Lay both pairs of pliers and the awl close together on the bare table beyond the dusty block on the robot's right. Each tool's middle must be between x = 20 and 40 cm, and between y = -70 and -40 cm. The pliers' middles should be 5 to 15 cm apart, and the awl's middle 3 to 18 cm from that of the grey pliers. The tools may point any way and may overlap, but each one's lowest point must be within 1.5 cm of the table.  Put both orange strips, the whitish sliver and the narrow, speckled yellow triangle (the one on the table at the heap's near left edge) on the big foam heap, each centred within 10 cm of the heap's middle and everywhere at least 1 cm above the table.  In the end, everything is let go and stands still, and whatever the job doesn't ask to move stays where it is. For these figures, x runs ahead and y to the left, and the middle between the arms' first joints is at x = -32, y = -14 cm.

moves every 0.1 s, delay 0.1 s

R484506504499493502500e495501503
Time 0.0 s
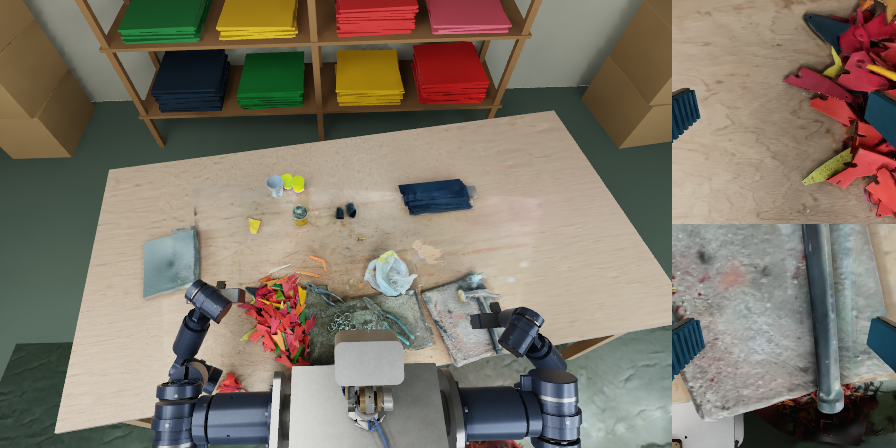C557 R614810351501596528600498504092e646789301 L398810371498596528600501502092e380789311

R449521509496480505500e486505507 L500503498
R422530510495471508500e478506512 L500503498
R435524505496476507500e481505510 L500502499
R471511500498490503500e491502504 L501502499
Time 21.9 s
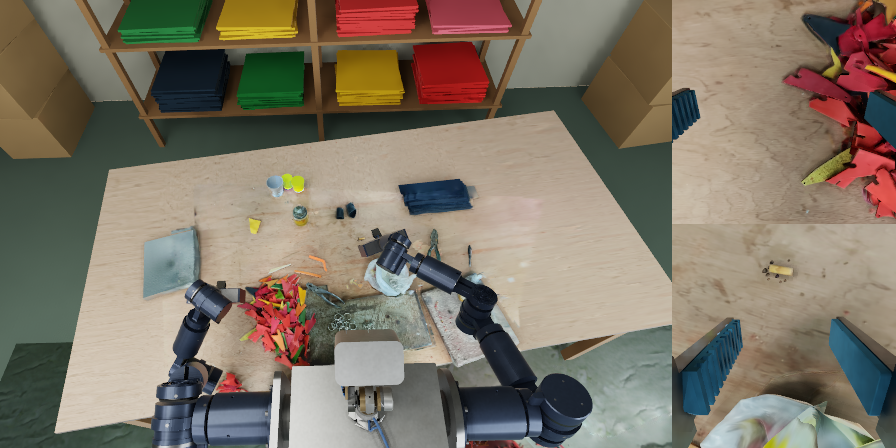C557 R520817425478587545590501543049e590751345 L398810371499596528600501502092e380789311

R375508387502459501500e463497489
R421506421500474501500e475498492
R468505459500488500500e488499496
R484502479500493500500e494499498
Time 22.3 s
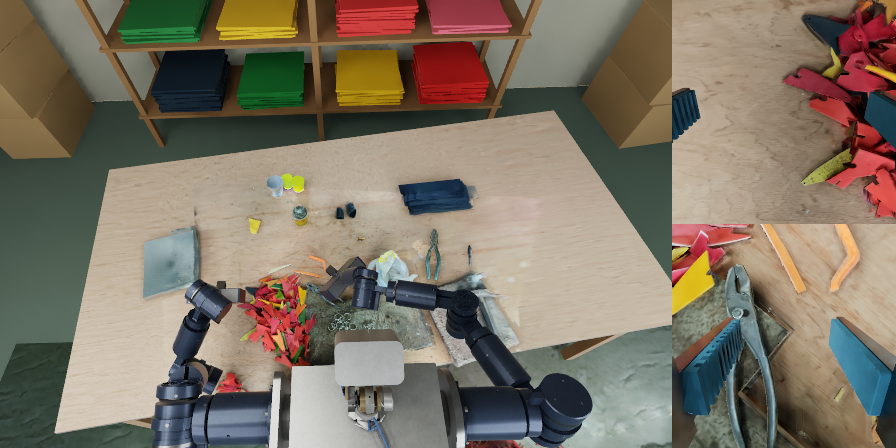C557 R483820392461586533565500576049e579750342 L398810371499596528600501502092e380789311

R493500492
hold
hold
hold
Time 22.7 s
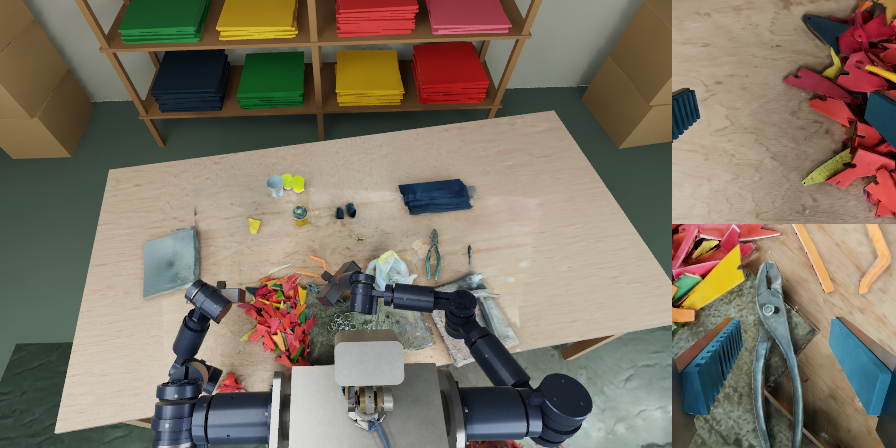C557 R480820388459586531561501579049e577751341 L398810371499596528600501502092e380789311

R498512498500498500500e499506497
R494535495501492501500e496517491
R493540494501491501500e496520490
R497521496500496500500e497510494
R499504498
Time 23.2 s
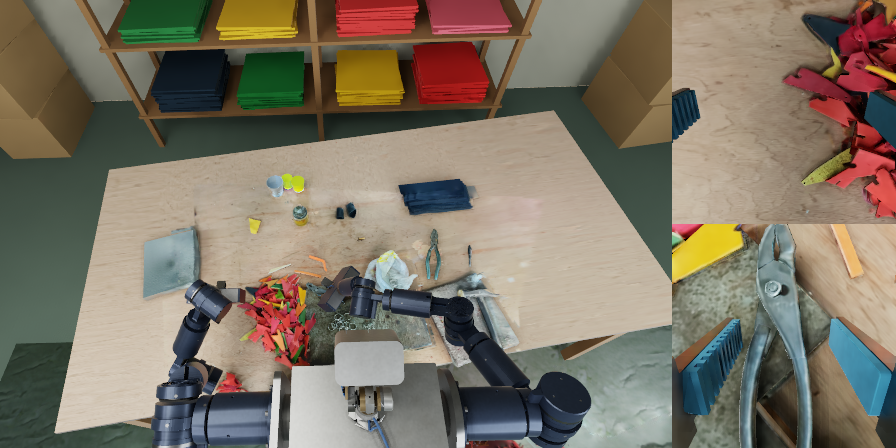C557 R479832387457586528554500584049e577756339 L398810371499596528600501502092e380789311

hold
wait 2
R499501500
R498501500500501501500
R497501499
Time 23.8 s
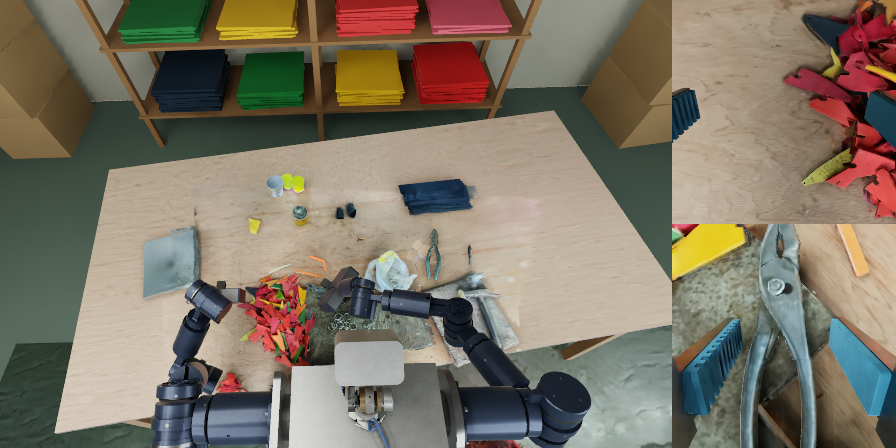C557 R478832387456585528554500584049e576756339 L398810371499596528600501502092e380789311

R498502500
R498502500
hold
hold
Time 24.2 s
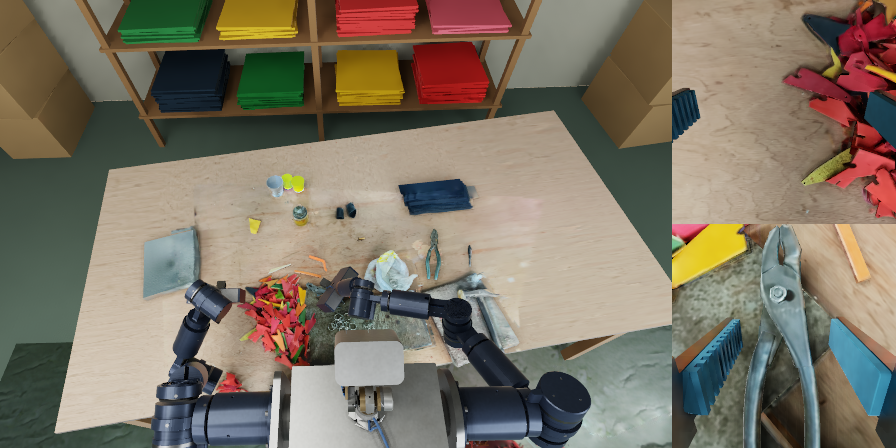C557 R477832387456585529555500584049e575756338 L398810371499596528600501502092e380789311

Re501505498
Re501505498
hold
hold
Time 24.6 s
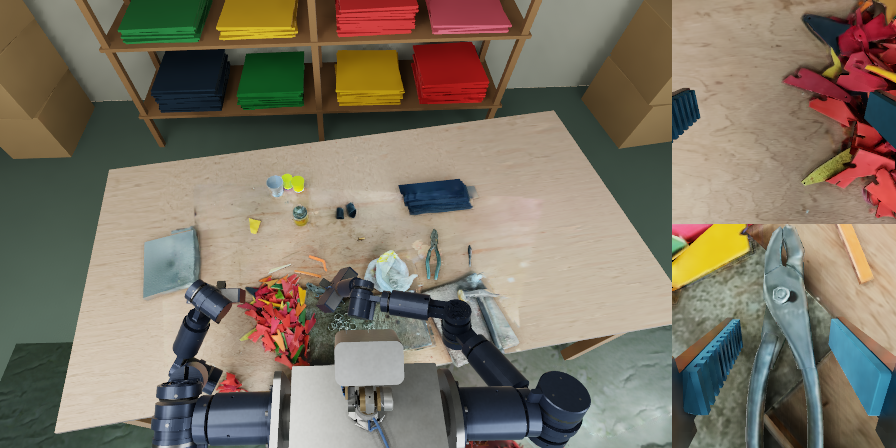C557 R477832387456585528555500584049e575757338 L398810371499596528600501502092e380789311

hold
hold
R500501500
R501502500
hold
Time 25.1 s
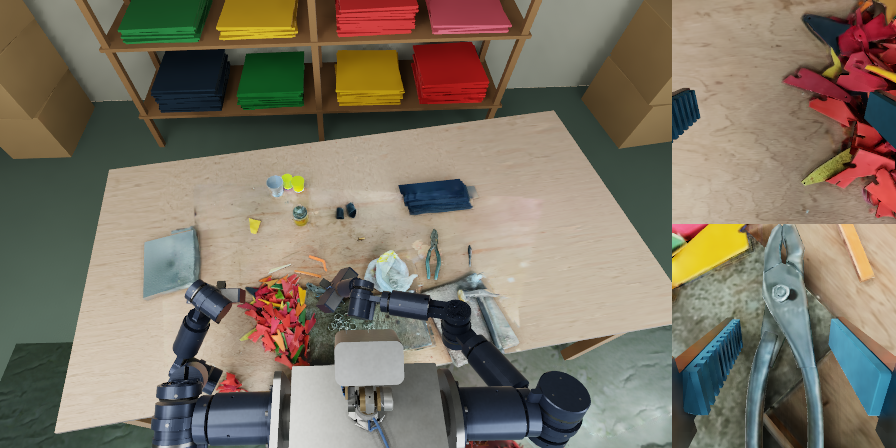C557 R477833387456585528555500584049e575757337 L398810371499596528600501502092e380789311

hold
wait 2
R500500500501500500460
R500500501501500500460
R500500500500500500469
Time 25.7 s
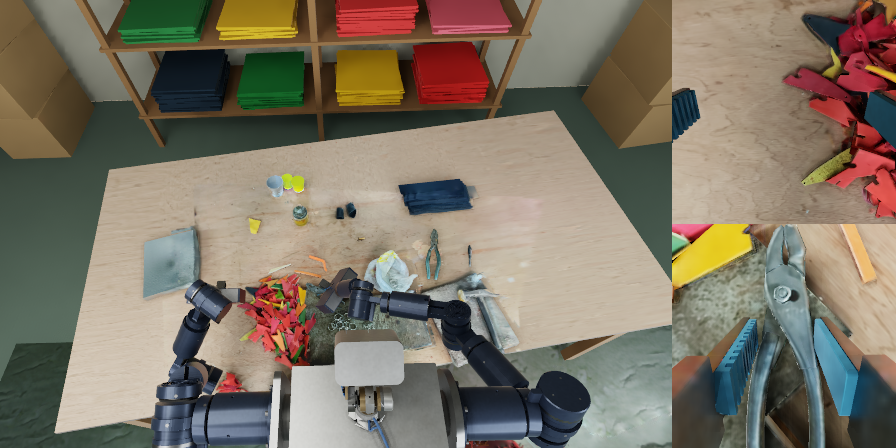C557 R477832386456585529554500584030e575758337 L398810371499596528600501502092e380789311

R500500500500500500472
R500500500500500500472
R500500500500500500472
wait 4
R504496503500501500490e505500502
R517486509498504500490e516500507
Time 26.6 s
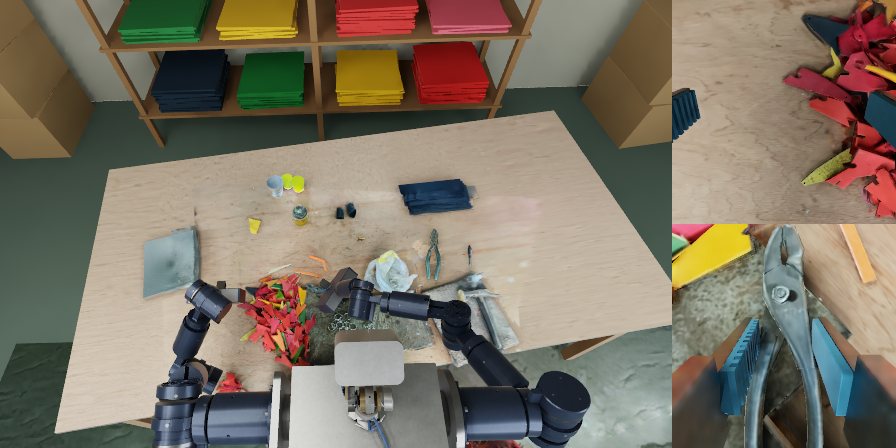C557 R477832386455585529554500584029e577757338 L398810371499596528600501502092e380789311

R536469520498509500490e531499513
R552450533499513502490e544497517
R567433544502516503490e551495517
R580420549504520504490e554493514
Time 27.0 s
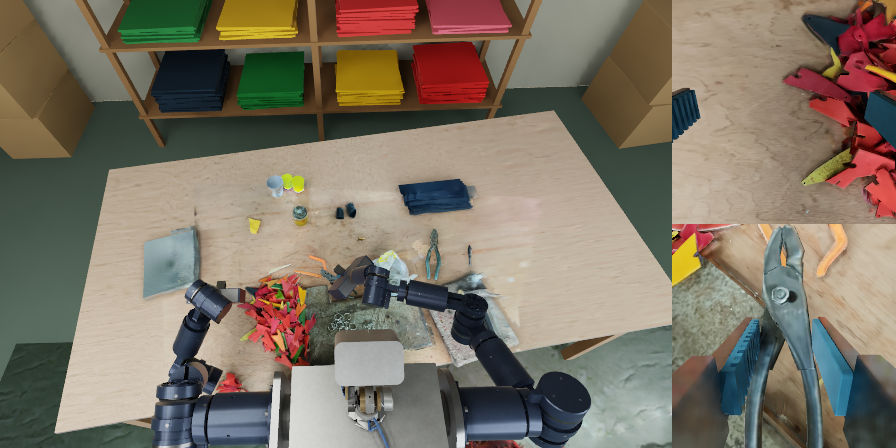C557 R493817396458585533566503575029e589757343 L398810371499596528600501502092e380789311

R587414547507521505490e553492509
R586417540509520505490e548493505
R574432529508518504490e537494502
R548458516505512503490e522496500
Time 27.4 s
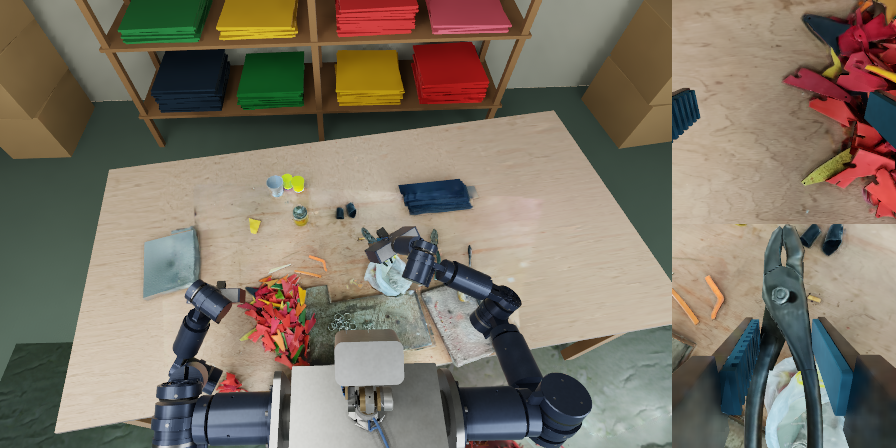C557 R528783414465578552585503553029e609754347 L398810371499596528600501502092e380789311

R519485506502504501490e509499500
R504497501
hold
hold
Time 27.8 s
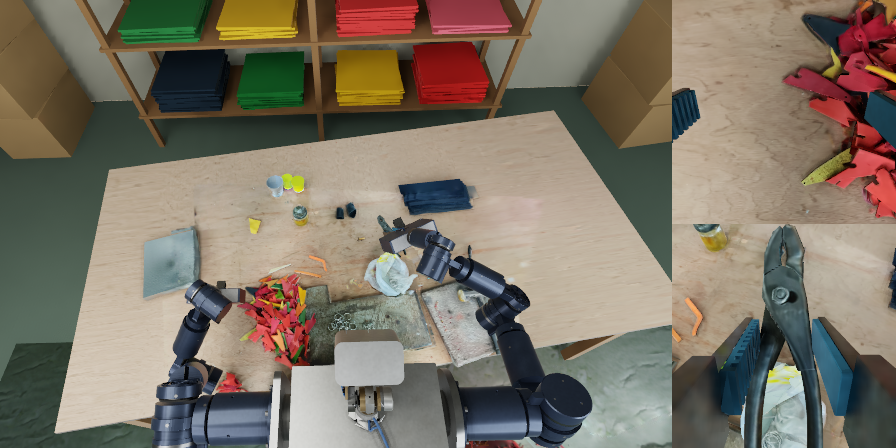C557 R536775417468576557588503547029e615755346 L398810371499596528600501502092e380789311

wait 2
R517517510498506501490e507506497
R563561532493521502490e525522486
R620611543489536500490e543536473
R586577523493524499490e530524480
R601582508494523496490e532523475
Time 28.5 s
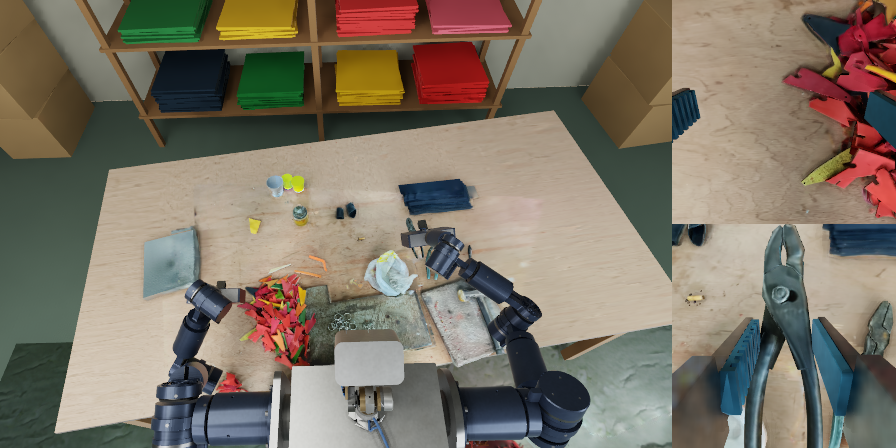C557 R565803429485581557599507516029e625763340 L398810371499596528600501502092e380789311

R632602499493529494490e539526466
R592569492494519494490e526516477
R546532492498509497490e513507487
R524516496500505499490e507504493
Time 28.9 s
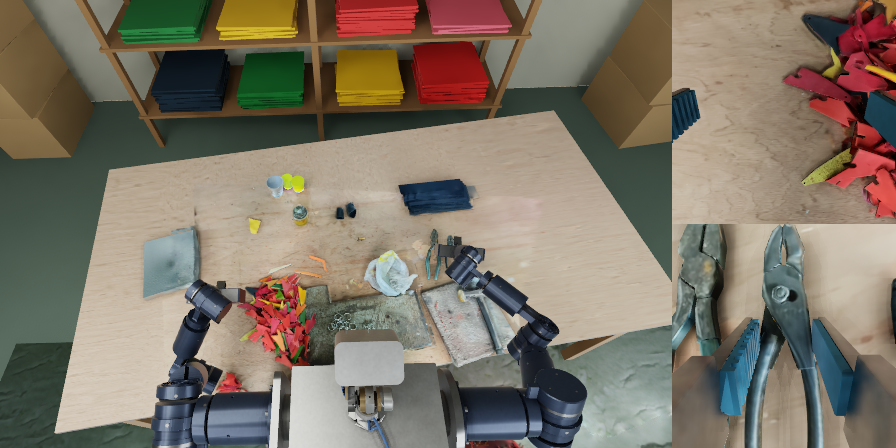C557 R603832430507585552599501486029e637770331 L398810371499596528600501502092e380789311

R511507497
hold
hold
hold
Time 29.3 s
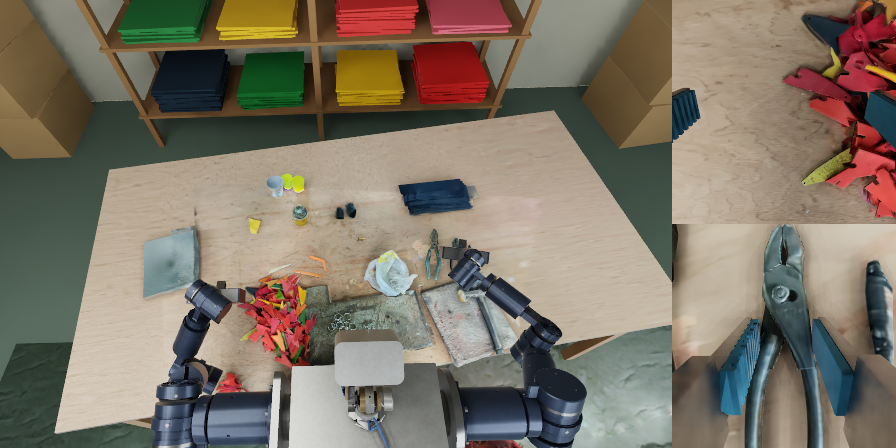C557 R608836429509585552598500482029e638771330 L398810371499596528600501502092e380789311

R500500500500500500514 L500500500500500500460
R500500500500500500514 L500500500500500500460
R500500500500500500509 L500500500500500500460
L500500500500500500468
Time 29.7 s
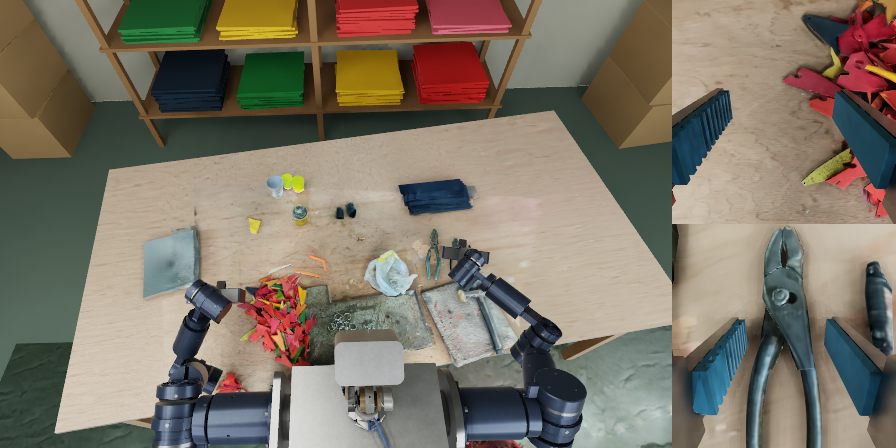C557 R608836429509585552598500482044e638771330 L398810371499596528600501502050e380789311

L500500500500500500481
L500500500500500500493
hold
hold
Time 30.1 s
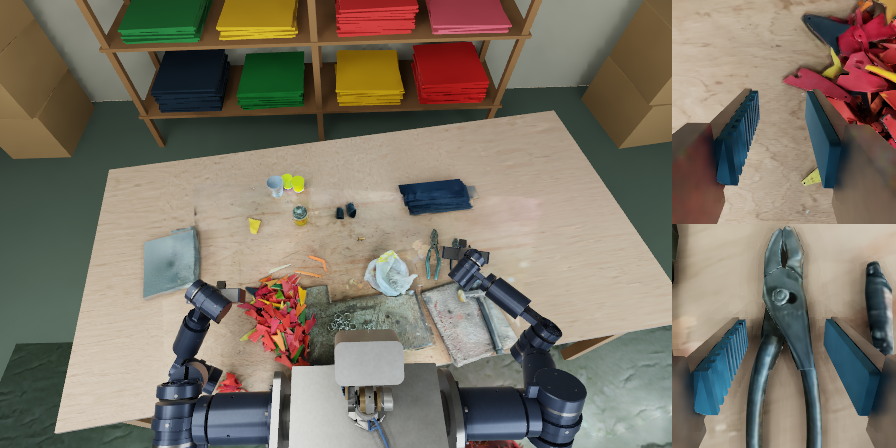C557 R608836429509585552598500482043e639771330 L398810371499596528600501502026e380789311

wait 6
R500487499e503496502
R499460495e510487505
R499440490e514481506
R502450489e512484504
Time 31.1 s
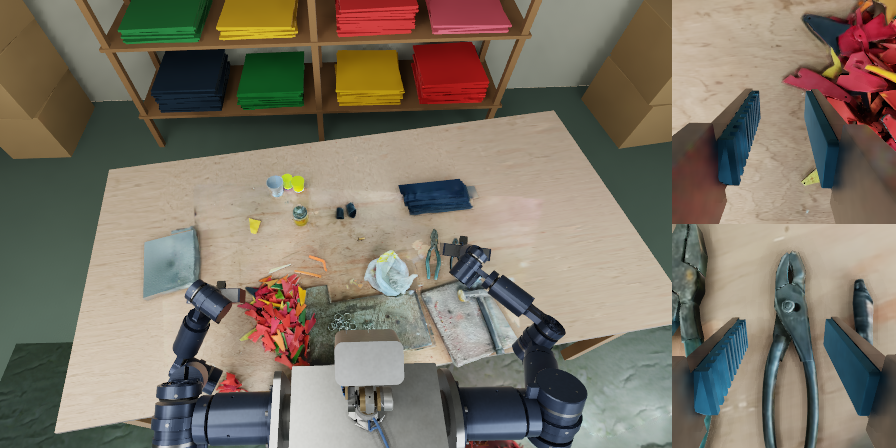C557 R607825427509585552599500483043e640768331 L398810371499596528600501502025e380789311

R502478495e506493501
R501496499
hold
hold
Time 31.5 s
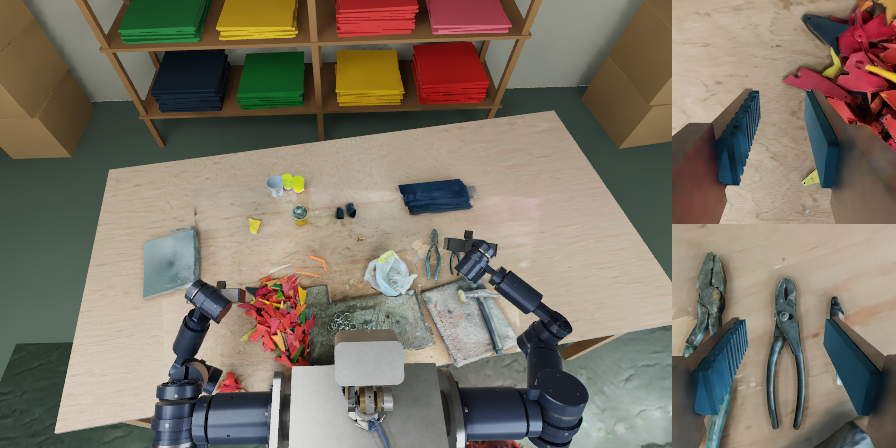C557 R608815426509585552598501483043e643765332 L398810371499596528600501502025e379789312

hold
L503504497498507502500e496498500
L510515487493524507500e486493501
L514527472486541512500e475488501
L511535458480548513500e471484502
L503534453479543511500e474484501
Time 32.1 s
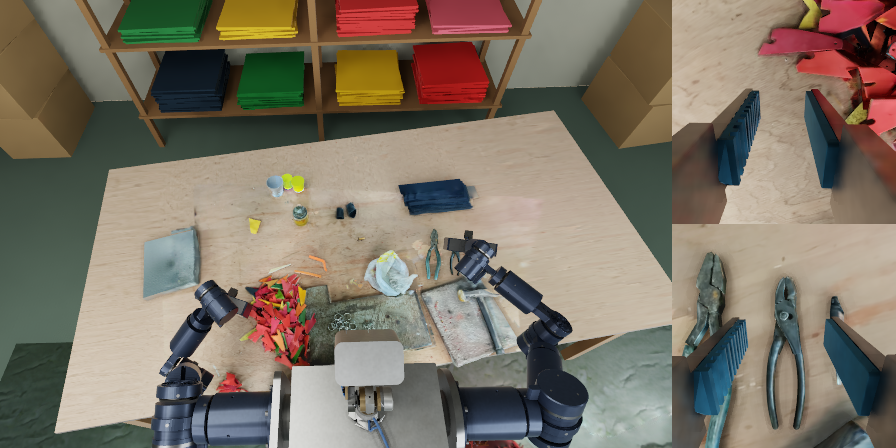C557 R608815426509585552598501483043e643765332 L403818363496599515591509459025e373786312

L498523465485527506500e482489500
L498509485494510502500e493496499
L499502497
hold
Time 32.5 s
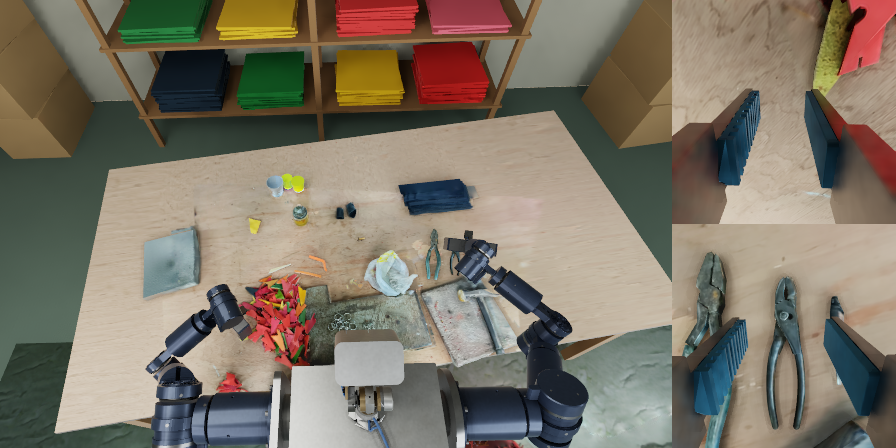C557 R608815426509585552598501483043e643765332 L404826352491600500571506430025e367782312

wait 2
L502507496499505500500e498500498
L505522488496515500500e494501493
L506532481493522500500e491501490
L504527482494518500500e492501491
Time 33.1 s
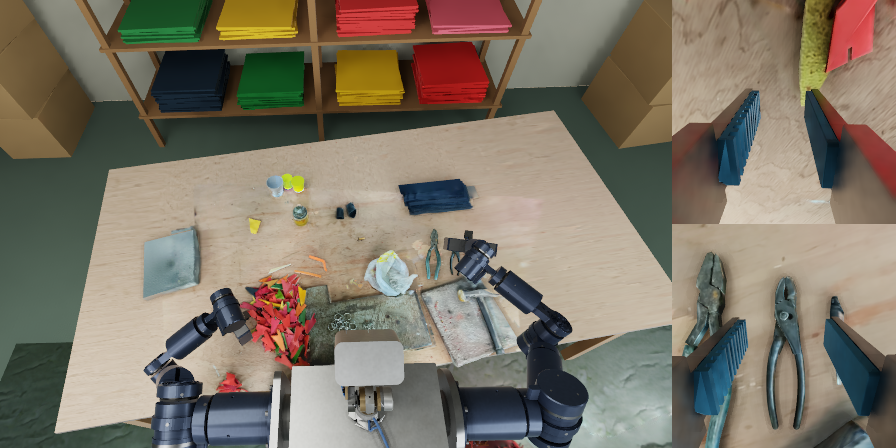C557 R608815426509585552598501483043e643765332 L406832349491600497560503420025e365783310

L501512491498508500500e496500495
L500503498
hold
hold
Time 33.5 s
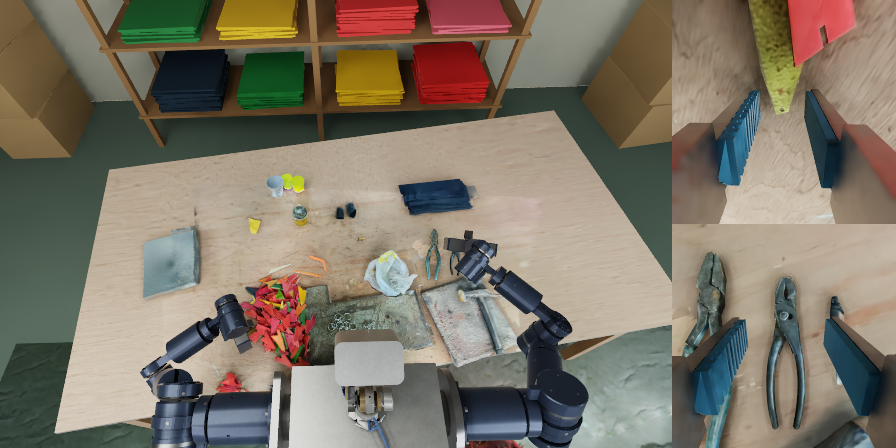C557 R608815426509585552598501483043e643765332 L406837345490599495550500413025e364783308

hold
L500501500
L500502501
L501502501499500500500
L501502501
hold
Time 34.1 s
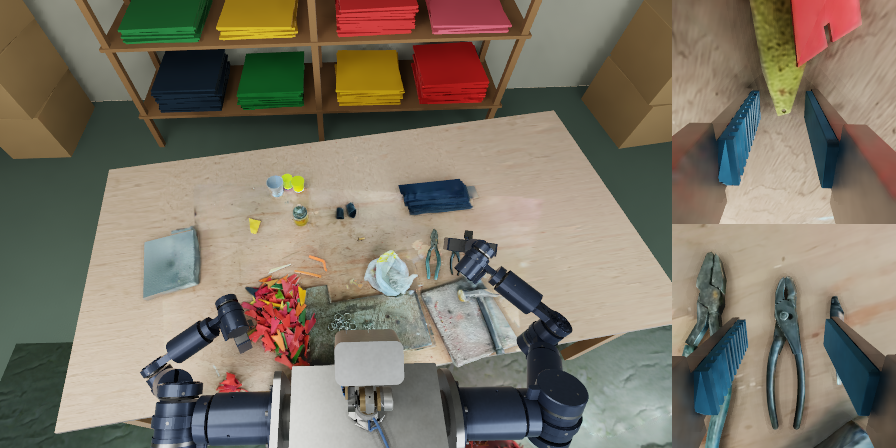C557 R608815426509585552598501483043e643765332 L406838346490599494550500413025e364783308

hold
hold
hold
L500500500500501500483
L500500500500500500483
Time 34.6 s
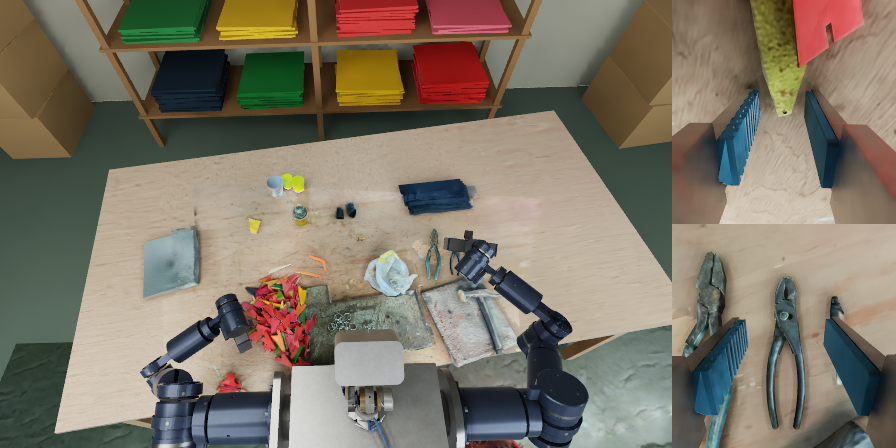C557 R608815426509585552598501483043e643765332 L406838346490599494550500413019e364783308

L500500500500500500495
hold
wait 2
L500500500500500499504
hold
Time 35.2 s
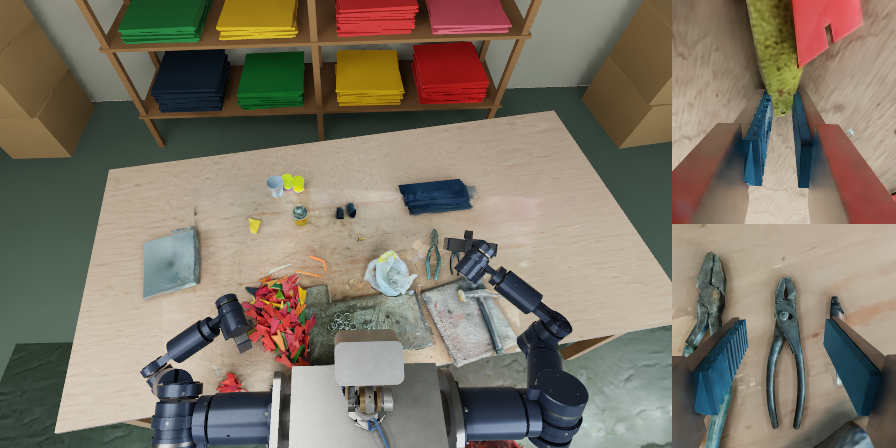C557 R608815426509585552598501483043e643765332 L406838346490599494550500413012e364783308

hold
hold
L494500501
L489499503
L487499503
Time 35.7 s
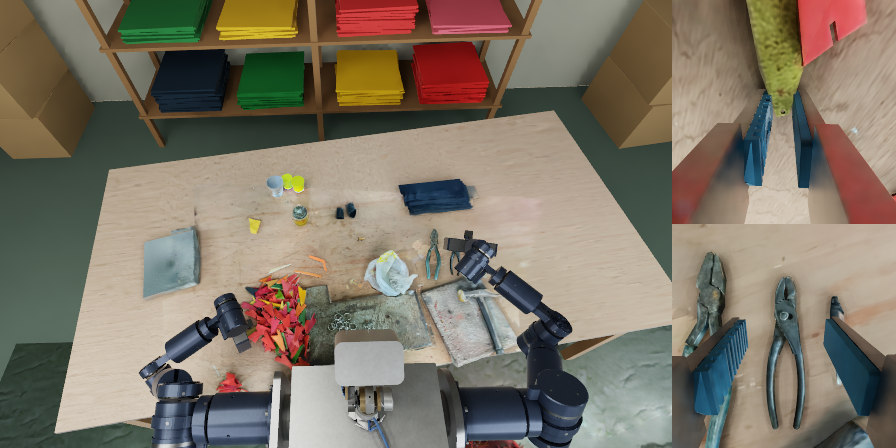C557 R608815426509585552598501483043e643765332 L405838346491599494549499413012e363782308

L488500503
L489500503
L490499502
L492499501
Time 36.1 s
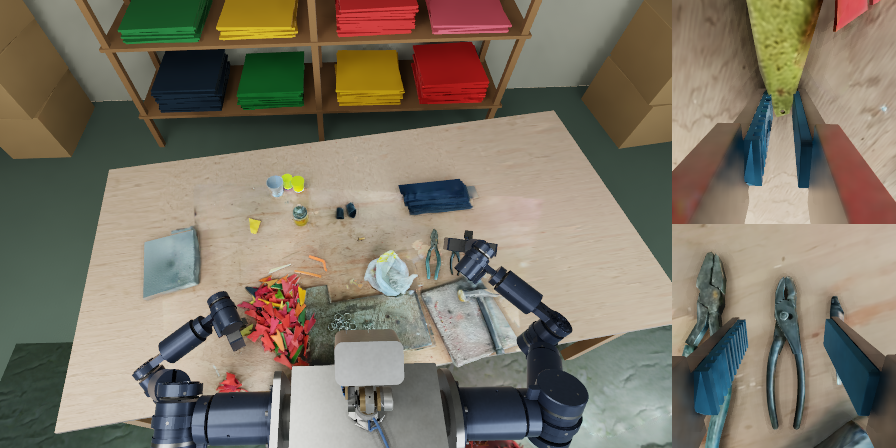C557 R608815426509585552598501483043e643765332 L400837347491599494549500413012e360780306

L495494501
L498488501
L499486501
L498486501
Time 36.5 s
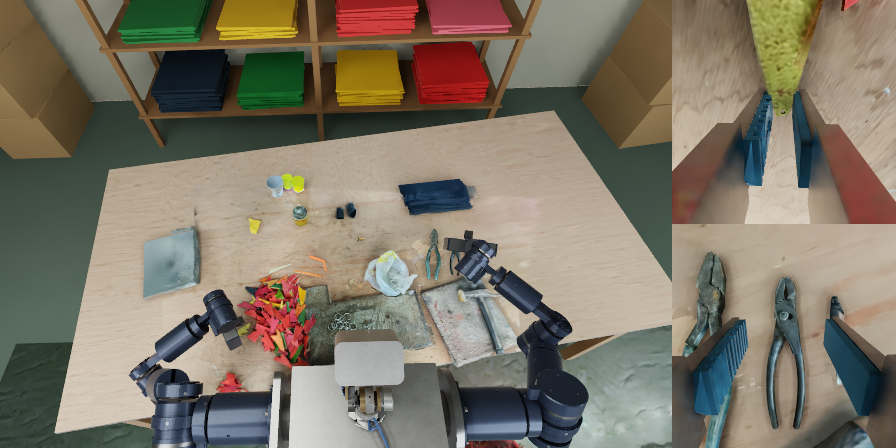C557 R608815426509585552598501483043e643765332 L399835347491599494549499413012e358779307

L498486501
L499489501
L499495501e496493504
Le496494502
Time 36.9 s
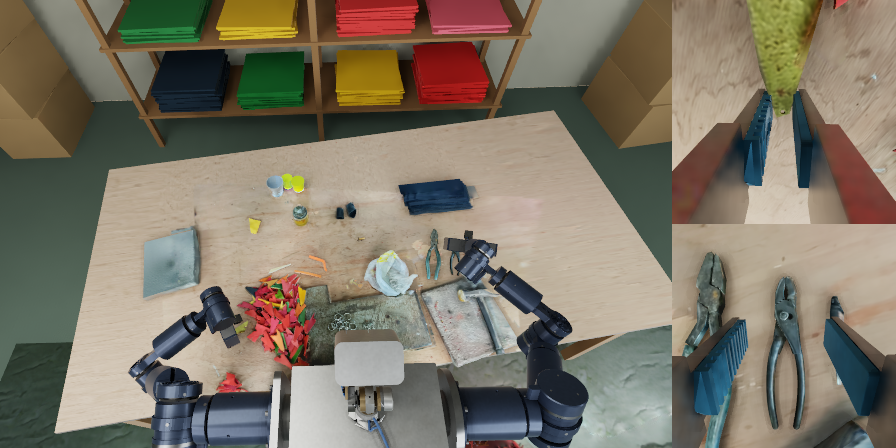C557 R608815426509585552598501483043e643765332 L398830348491599494549499413012e358777308

hold
hold
hold
L510497501500504499500e506501507
L535489506499514497500e521502523
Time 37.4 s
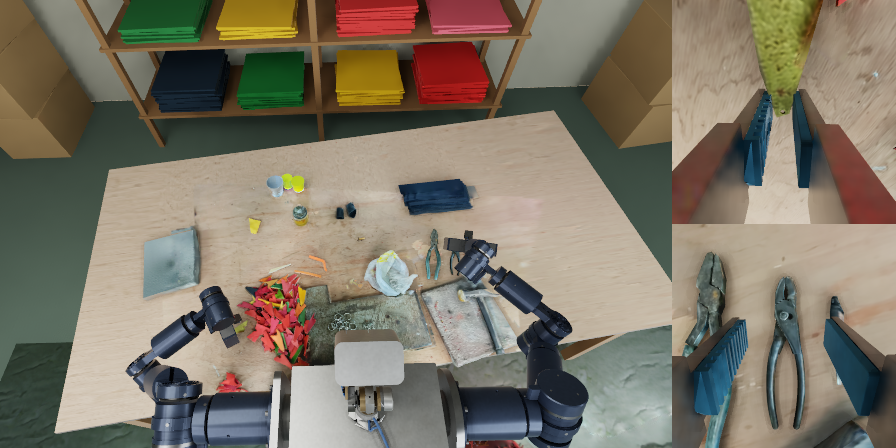C557 R608815426509585552598500483043e643765332 L398829348491599494549499413012e358776311

L559478512498526495500e539499541
L568468514500532495500e548493549
L561466512502531497500e546487544
L540475507502521499500e533488530
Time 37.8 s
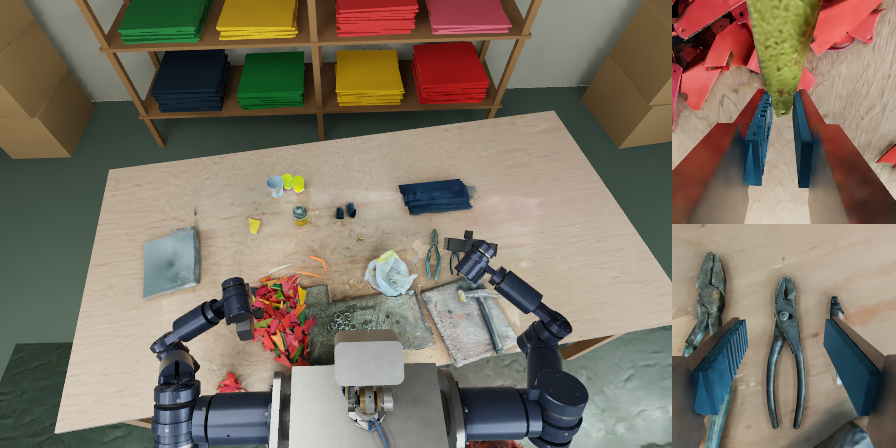C557 R608815426509585552598500483043e643765332 L421820352495600496513497401012e371775324

L516488503501508500500e514494512
L503497501
hold
hold
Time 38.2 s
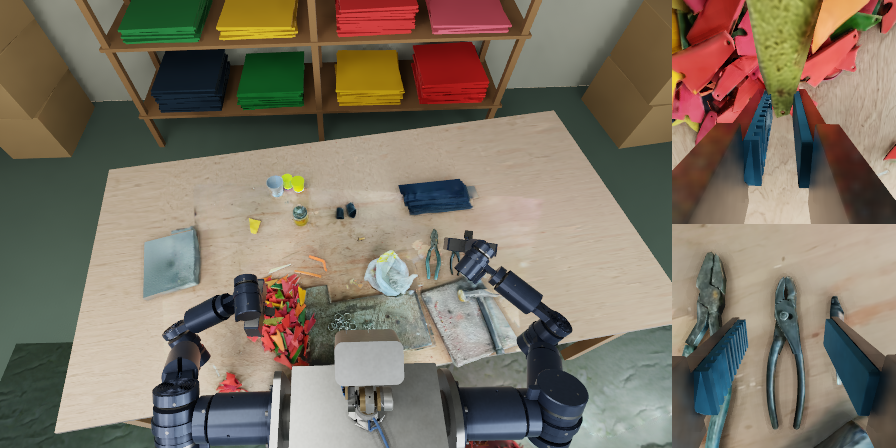C557 R608815426509585552598500483043e643765332 L428815354494600498500498400012e379772331

hold
L510509506500505501500e509502503
L530524517502515504500e529504509
L534526519503517505500e533504510
L518512509502509503500e518502505
L504502502
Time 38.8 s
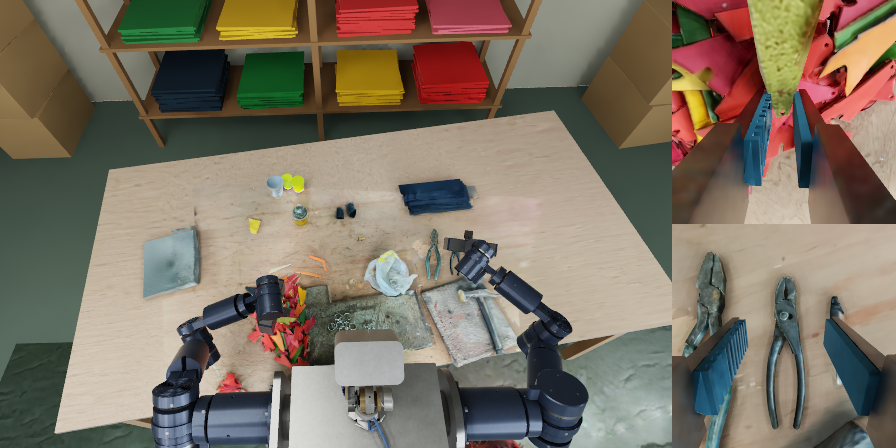C557 R608815426509585552598500483043e643765332 L438823359489599501482499402012e388773334

hold
hold
hold
L500500500500500500514
L500500500500500500513
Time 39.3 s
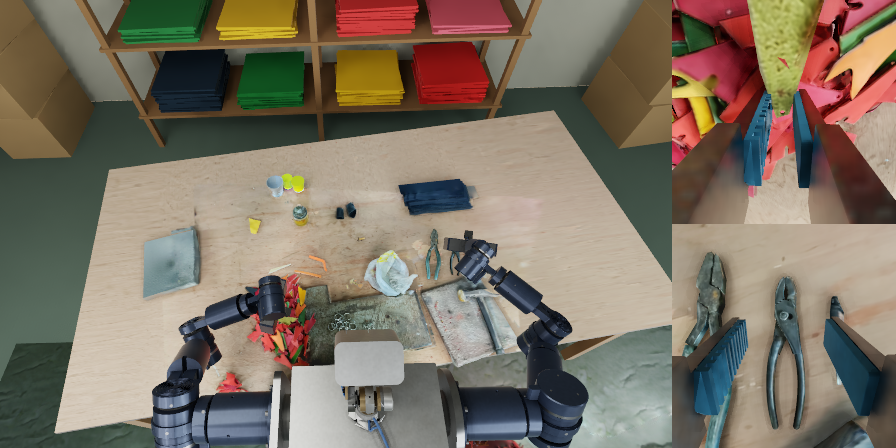C557 R608815426509585552598500483043e643765332 L438823359489599502481500402016e389773334

hold
hold
hold
hold
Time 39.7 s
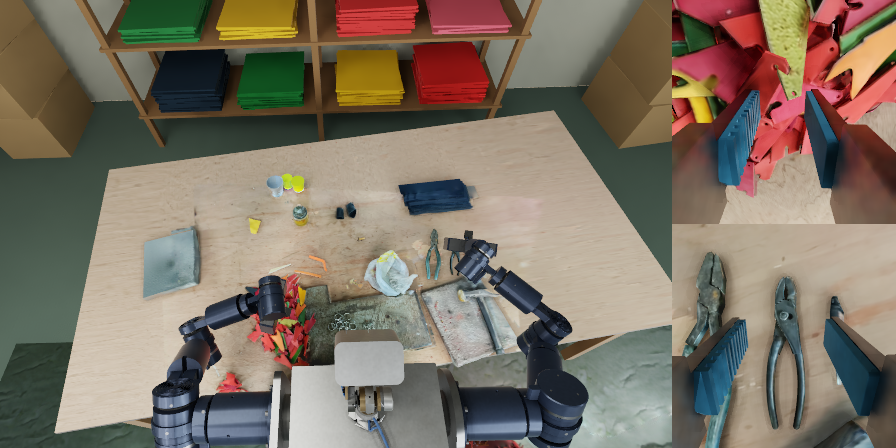C557 R608815426509585552598500483043e643765332 L438823359489599502481500402025e388772335

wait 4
L497492513500498499500e499493505
L491474540500494497500e497476515
L489457557500491494500e497463522
L493460545500492493500e498468518
L498480519500496496500e500485508
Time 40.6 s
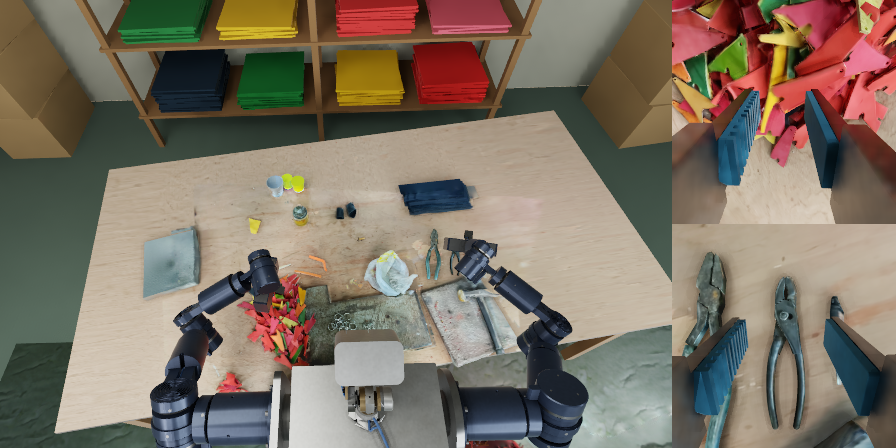C557 R608815426509585552598500483043e643765332 L434811375494600501490500400025e387764339

L500495504
hold
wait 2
L501502504500499499500e501499500
L504506514499496496500e501499501
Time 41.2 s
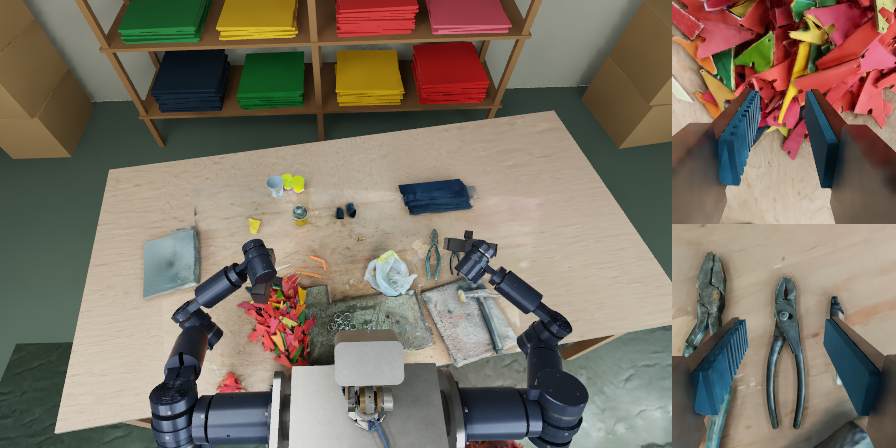C557 R608815426509585552598500483043e643765332 L434808379496600501493501400025e387761341

L507510526499491492500e502499501
L508514537500487489500e502499501
L505517545501485488500e502499501
L501518548501484488500e503499501
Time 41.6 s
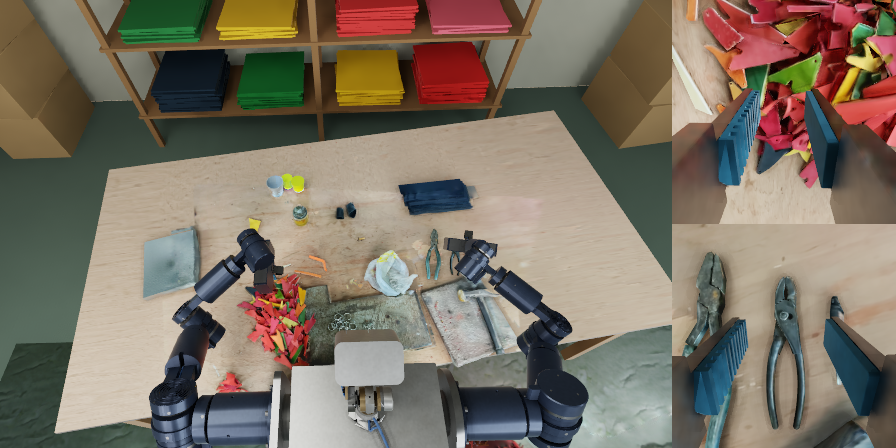C557 R608815426509585552598500483043e643765332 L436814391509600501507500400025e387761341

L496519546502485489500e503499501
L493518540502486490500e502499500
L492515531502489493500e501499500
L495509518501494496500e501499500
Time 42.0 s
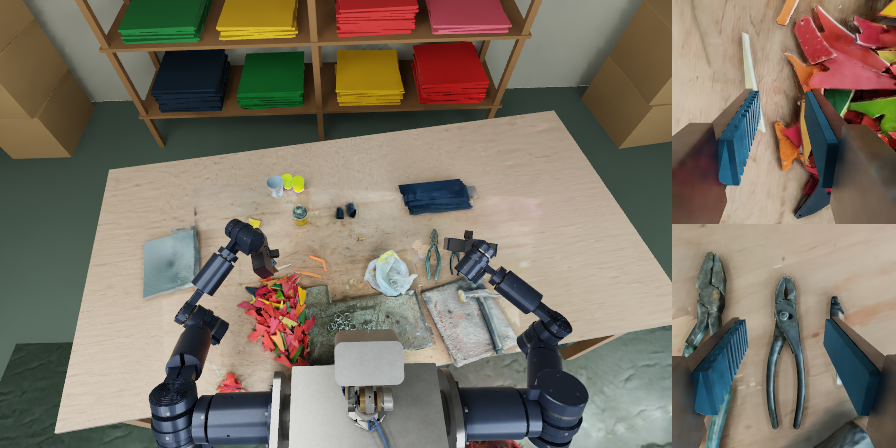C557 R608815426509585552598500483043e643765332 L434821409523597507528500404025e388761341

L498504507e501500500
hold
hold
hold
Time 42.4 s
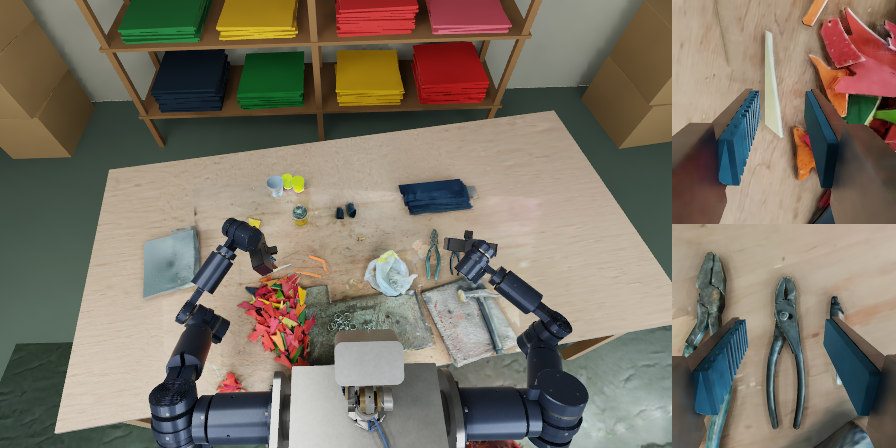C557 R608815426509585552598500483043e643765332 L433823412526596508531500405025e390761342

hold
L504514505500498499500e505504499
L510540512501495497500e515511498
L511546511501495497500e517512497
L506525504e509506499
L502505501
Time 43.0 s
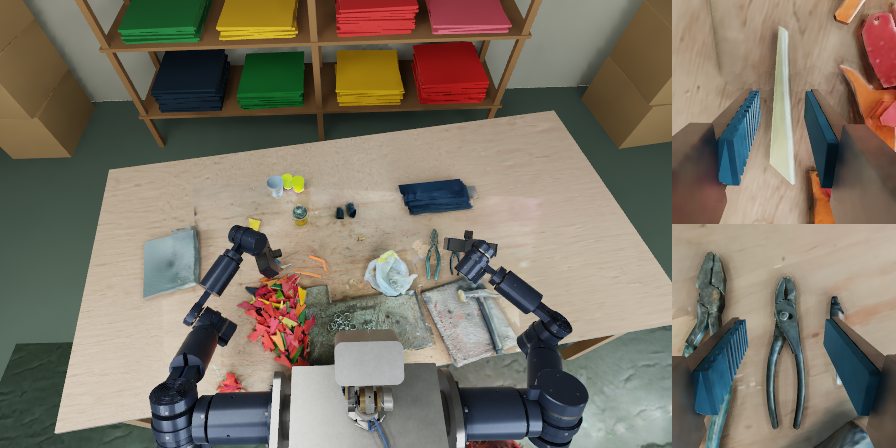C557 R608815426509585552598500483043e643765332 L436836416528595510536500407025e394764341

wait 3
L500501500
L501502500
L501502500
L501502500
L501503500
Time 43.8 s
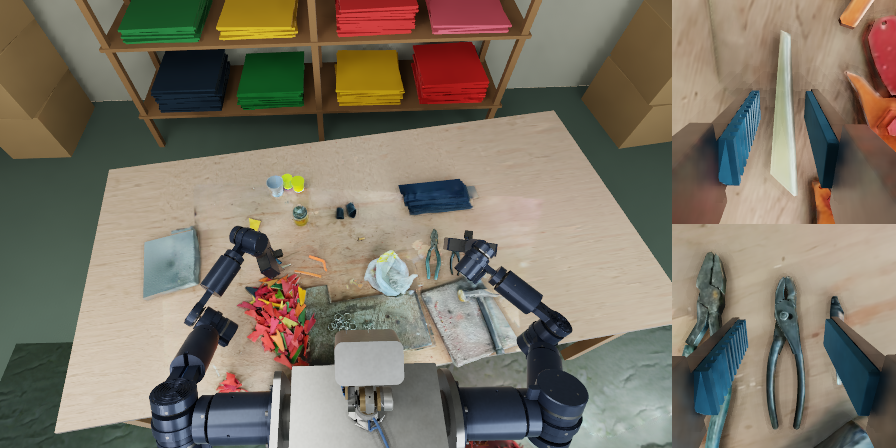C557 R608815426509585552598500483043e643765332 L436837416528595511537500407025e394764341

L501503500
hold
hold
hold
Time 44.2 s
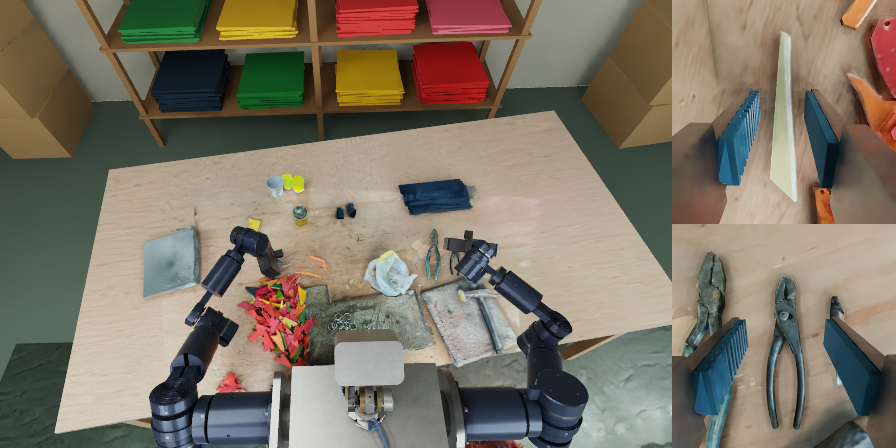C557 R608815426509585552598500483043e643765332 L437838416528595511537500407025e395764341

hold
hold
L500501500
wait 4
L500501500500501500483
L500501500500501500483
L500500500500500500495
L500500500
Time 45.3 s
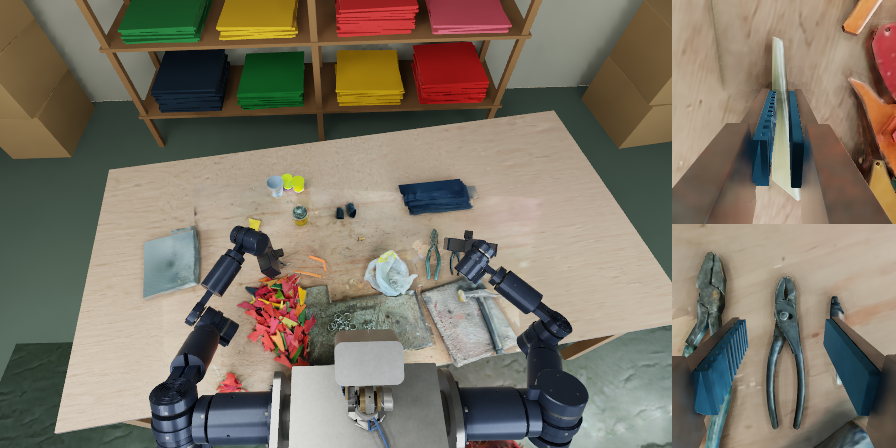C557 R608815426509585552598500483043e643765332 L437837417529595512536501407007e395764341

hold
hold
hold
hold
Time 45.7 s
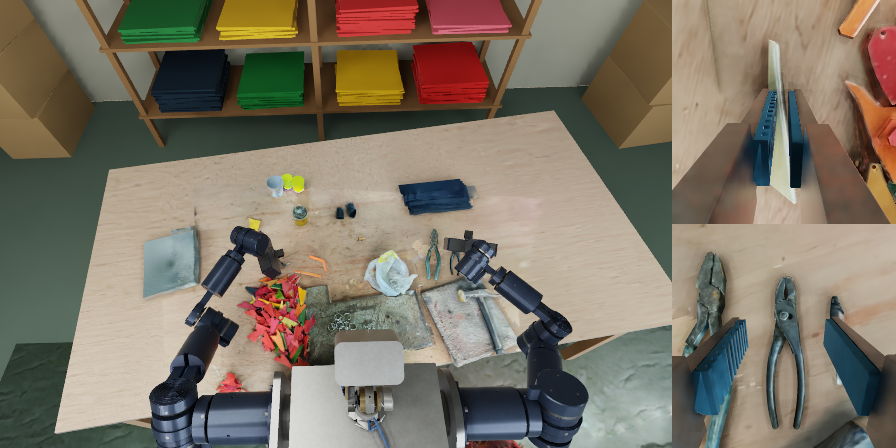C557 R608815426509585552598500483043e643765332 L438837417529595512536501407007e395764341

L500500500500501500520
L500500500500501500520
L500500500500500500507
hold
